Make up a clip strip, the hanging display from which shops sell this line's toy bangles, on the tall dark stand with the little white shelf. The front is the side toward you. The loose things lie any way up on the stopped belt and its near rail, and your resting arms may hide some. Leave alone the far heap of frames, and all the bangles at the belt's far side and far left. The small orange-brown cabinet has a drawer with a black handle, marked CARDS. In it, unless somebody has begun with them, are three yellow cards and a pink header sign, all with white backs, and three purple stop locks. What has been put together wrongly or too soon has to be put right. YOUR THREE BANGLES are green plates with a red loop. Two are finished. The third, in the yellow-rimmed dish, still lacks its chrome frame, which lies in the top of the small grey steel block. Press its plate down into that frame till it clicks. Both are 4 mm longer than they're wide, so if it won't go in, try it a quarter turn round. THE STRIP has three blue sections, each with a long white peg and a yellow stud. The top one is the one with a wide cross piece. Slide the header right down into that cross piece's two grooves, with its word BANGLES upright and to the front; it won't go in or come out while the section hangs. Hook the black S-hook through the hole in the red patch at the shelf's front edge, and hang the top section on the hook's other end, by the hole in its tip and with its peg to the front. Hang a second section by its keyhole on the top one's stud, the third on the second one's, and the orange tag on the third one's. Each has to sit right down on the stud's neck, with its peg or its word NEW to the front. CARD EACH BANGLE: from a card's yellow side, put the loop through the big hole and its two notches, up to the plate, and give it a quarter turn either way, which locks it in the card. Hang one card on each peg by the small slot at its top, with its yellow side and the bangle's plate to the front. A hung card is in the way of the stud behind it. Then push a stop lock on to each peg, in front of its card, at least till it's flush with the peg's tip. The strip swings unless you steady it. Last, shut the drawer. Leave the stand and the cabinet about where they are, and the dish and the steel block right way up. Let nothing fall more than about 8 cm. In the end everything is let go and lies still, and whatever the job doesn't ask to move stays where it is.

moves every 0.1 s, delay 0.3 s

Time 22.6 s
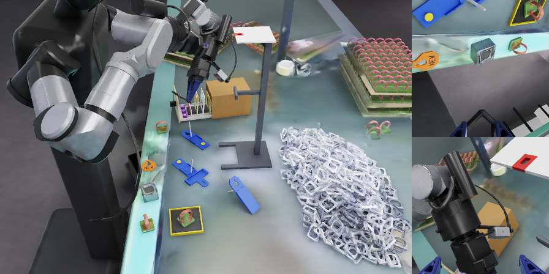C539 R495610498543535583574540445062e435612392 L485676519473572436541448425024e450645588

L517472495494487512490e506482506
L516471495494487512490e505481508
L517475499496487512490
L517474496494488512490
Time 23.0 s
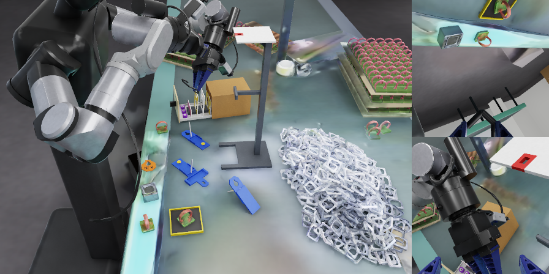C539 R495610498543535583574540445062e435612392 L491663517474560425563452440024e453639589

L518472496494487512490
L517471496494487512490e501490505
L517471496494487512490e500490507
L518475497495487512490
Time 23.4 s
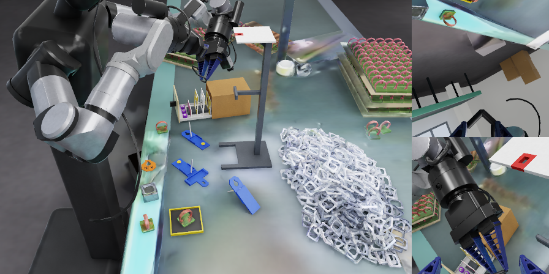C539 R495610498543535583574540445062e435612392 L498653516479550416582462457024e454634591

L517474496494487512490
L517472497494487512490
L515474498495489511490
L513478498496491509490
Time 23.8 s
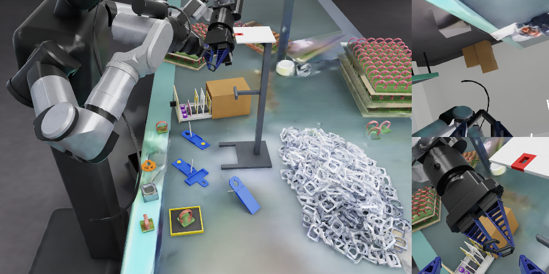C539 R495610498543535583574540445062e435612392 L506641514488539409594476478024e454632592

L510482498496492506490
L505490499498496503490
L504493499499497503490
L506491499498496504490
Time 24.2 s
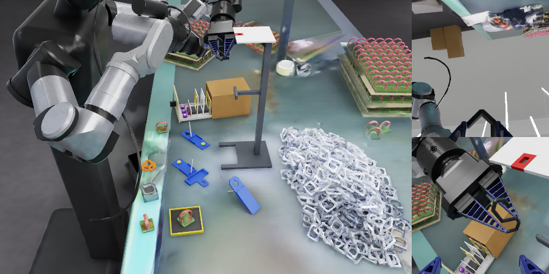C539 R495610498543535583574540445062e435612392 L511631513497531405599488493024e454631594

L505491499498496503490
L504493499498497503490
L503494499499497502490
L503494499499497502490
